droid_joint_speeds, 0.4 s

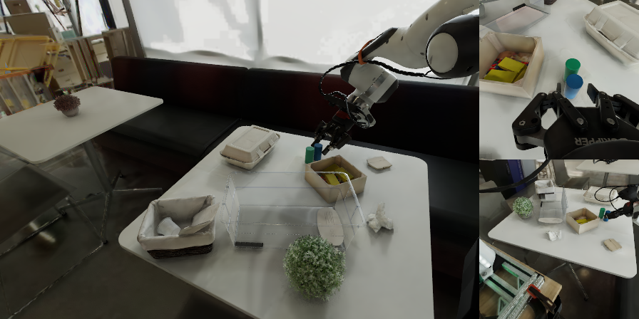R joints -38 66 -11 -67 56 100 42, 597 -334 41, 30 70 -65, 92 -40 0, 56. Camera 272 471 573, 55 -62 -56, -77 -63 -7

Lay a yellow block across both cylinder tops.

[0.00, -0.08, -0.02, -0.07, -0.01, -0.03, -0.01, 0.36]
